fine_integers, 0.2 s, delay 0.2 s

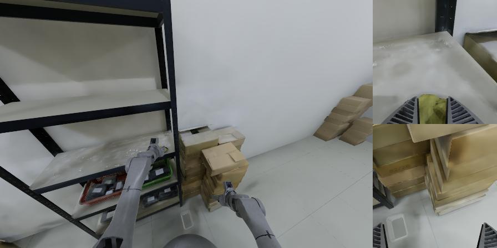R 435 -225 -219, 48 0 -88, -1 -100 0, 119. L 677 225 31, 83 0 -56, 1 -100 1, 34. Base. Camera 58 25 635, 85 0 -53, 0 -100 0
43545,-22473,-21878,-30397,132,-7843,11906,67664,22477,3147,27745,167,14727,3412,0,0,0

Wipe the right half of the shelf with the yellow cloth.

43545,-22472,-21887,-30405,132,-7813,11890,66965,24442,3103,27751,172,14719,3552,0,0,0
